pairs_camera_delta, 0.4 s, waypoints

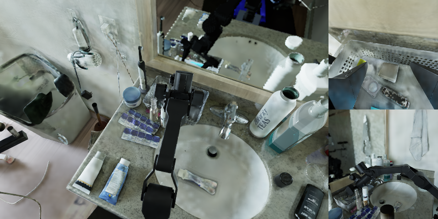R 54 -76 862, 2 -31 95, 99 17 3, 80. Camera 755, 0 -52 -86

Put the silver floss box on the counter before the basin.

position x=+1 y=+1 z=+1 rotation rx=-0.1 ry=+0.0 rz=-0.3 grip=-1
